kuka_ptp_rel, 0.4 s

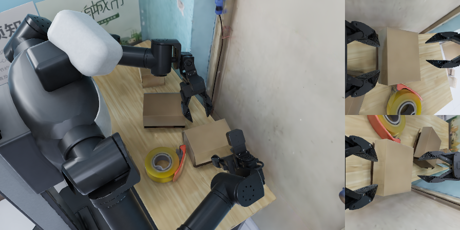R joints -10 -39 13 -100 5 21 72, 448 -196 105, 19 66 -73, 98 -20 7, 61. L joints -43 24 -53 -90 -14 32 -73, 463 -19 106, -4 -53 -85, -97 23 -10, 60. Camera -31 -591 1217, 30 48 -82, 84 -54 0

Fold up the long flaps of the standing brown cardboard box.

R: PTP_REL {A1 -1.44, A2 3.79, A3 2.67, A4 4.75, A5 1.64, A6 -2.76, A7 -2.20}
R: GRIP(59.5)
L: PTP_REL {A1 0.97, A2 -2.78, A3 -1.12, A4 3.69, A5 -1.09, A6 -1.43, A7 2.37}
L: GRIP(59.7)
